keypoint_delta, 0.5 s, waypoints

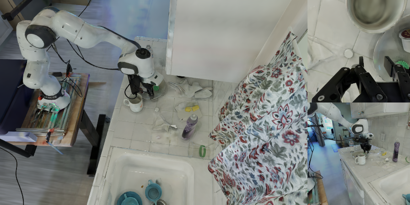R -20 1008 694, 10 100 0, -26 3 97, 43. Camera 1308, 0 84 53, 100 0 0

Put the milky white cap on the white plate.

R551524450475504503476501494
